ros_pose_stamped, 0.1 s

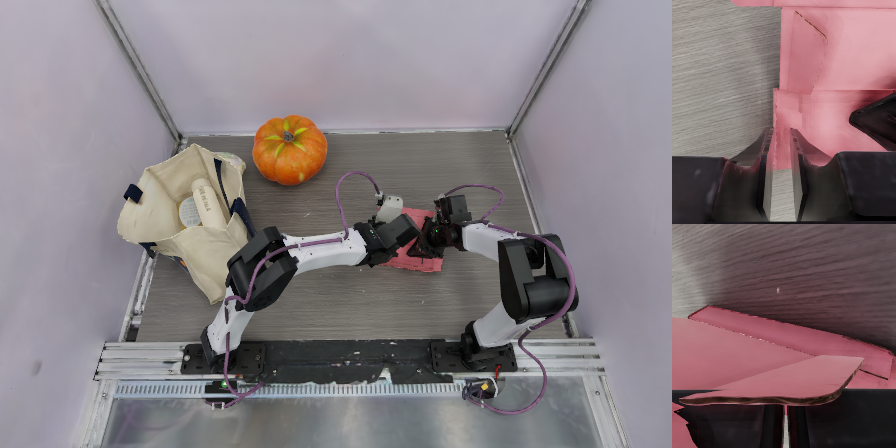R 286 -188 17, 36 41 -84, -22 -84 -50, 0. L 291 -102 61, 67 -16 -72, -19 -98 4, 14. Camera -168 12 962, 50 1 -87, -1 -100 -2
right_pose: {position: {x: 0.2861, y: -0.1877, z: 0.0168}, orientation: {x: -0.946, y: 0.155, z: -0.154, w: 0.240}}
right_gripper: {position: 0.0000}
left_pose: {position: {x: 0.2912, y: -0.1020, z: 0.0607}, orientation: {x: 0.924, y: -0.081, z: 0.369, w: 0.055}}
left_gripper: {position: 0.0142}

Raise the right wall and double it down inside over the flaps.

right_pose: {position: {x: 0.2785, y: -0.1943, z: 0.0079}, orientation: {x: -0.952, y: 0.161, z: -0.137, w: 0.219}}
left_pose: {position: {x: 0.2940, y: -0.1002, z: 0.0536}, orientation: {x: 0.923, y: -0.087, z: 0.372, w: 0.044}}
left_gripper: {position: 0.0130}
